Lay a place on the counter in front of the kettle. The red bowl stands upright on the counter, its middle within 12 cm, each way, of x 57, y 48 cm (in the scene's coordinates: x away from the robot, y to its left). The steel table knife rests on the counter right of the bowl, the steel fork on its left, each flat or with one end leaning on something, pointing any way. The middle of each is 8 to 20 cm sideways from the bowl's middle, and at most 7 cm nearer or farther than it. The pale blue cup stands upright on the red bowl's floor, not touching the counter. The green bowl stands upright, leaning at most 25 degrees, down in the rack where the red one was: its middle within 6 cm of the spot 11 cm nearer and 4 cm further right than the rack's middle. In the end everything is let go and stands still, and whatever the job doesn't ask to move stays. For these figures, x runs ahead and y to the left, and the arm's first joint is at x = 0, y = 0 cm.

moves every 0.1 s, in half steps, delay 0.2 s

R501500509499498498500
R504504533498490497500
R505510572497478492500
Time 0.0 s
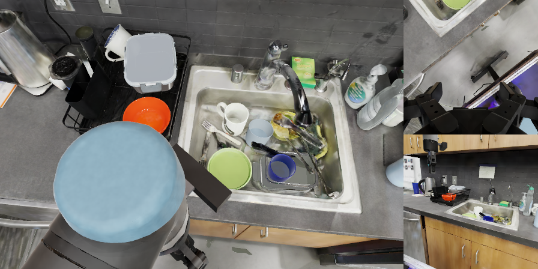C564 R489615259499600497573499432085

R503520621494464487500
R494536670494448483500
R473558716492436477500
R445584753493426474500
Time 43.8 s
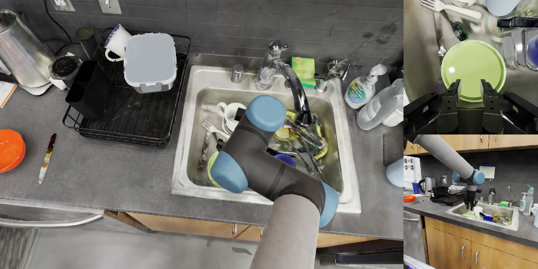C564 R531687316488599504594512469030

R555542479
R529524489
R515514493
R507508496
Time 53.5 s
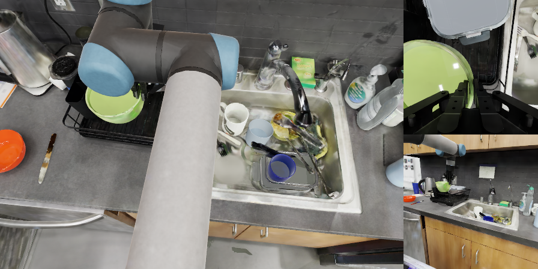C564 R463638345486599502598514488007

R498506504
R499504503
hold
hold
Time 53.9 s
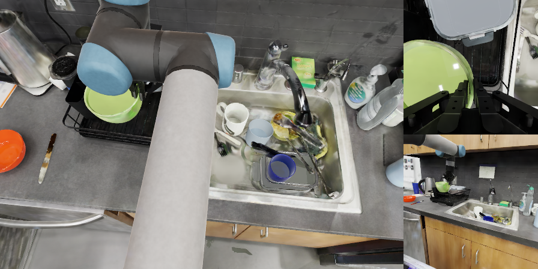C564 R462639345486599501598514488007

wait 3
R506534498
R513598499
R516630495
R516616495
R511586495
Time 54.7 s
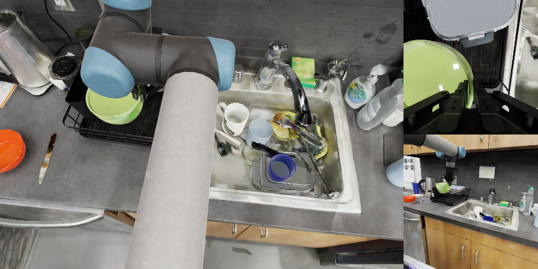C564 R463645346486599501598514488007

R507552496
R505528497
R503516498
R503510498
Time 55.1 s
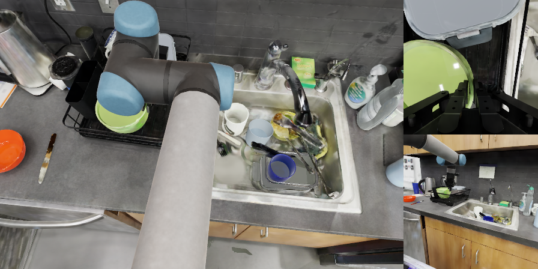C564 R464654345486599501598514488007

R502506499
hold
hold
hold
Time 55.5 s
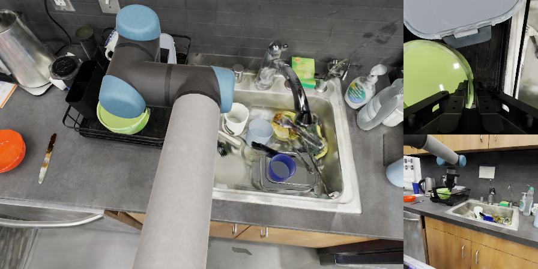C564 R464656345486599501598514488007

hold
hold
R500498500500500500520
R500498500500500500520
R500498500500500500520
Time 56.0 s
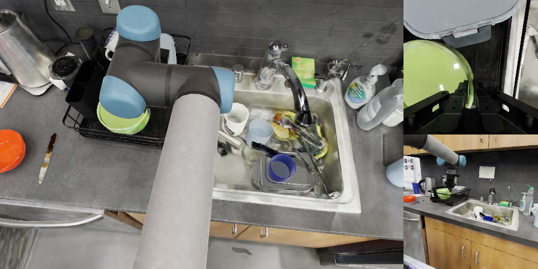C564 R464656345486599501598514488007

R500498500500500500520
R509466499503500501513
R517434497
R547404489510502508500
